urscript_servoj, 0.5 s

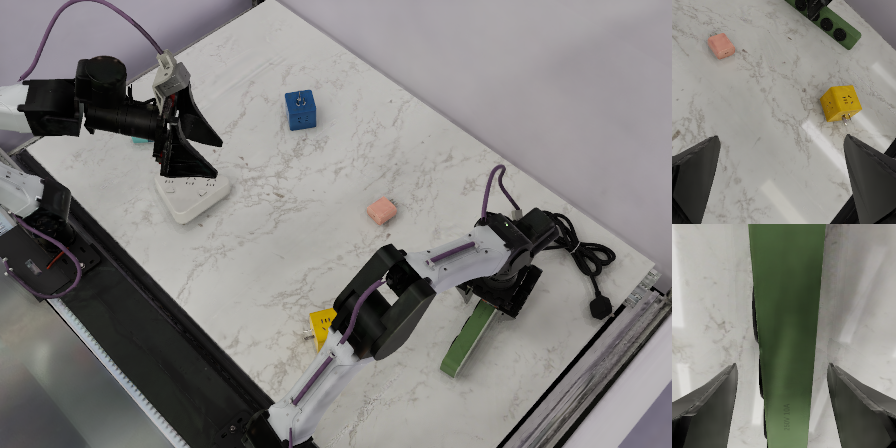R joints -9 130 107 -52 -4 -18, 466 -371 36, 28 5 -96, 18 -98 0, 63. L joints -40 52 48 -10 6 -15, 236 68 277, 66 -71 -25, -65 -70 28, 86. Camera -149 -602 1175, 40 40 -83, 71 -70 0
servoj([-0.1630, 2.2637, 1.8715, -0.9146, -0.0701, -0.3185]) # right
rq_move(69) # right
servoj([-0.7059, 0.9149, 0.8430, -0.1735, 0.1115, -0.2588]) # left
rq_move(0) # left

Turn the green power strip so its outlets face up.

servoj([-0.1625, 2.2674, 1.8913, -0.9258, -0.0689, -0.3188]) # right
rq_move(70) # right
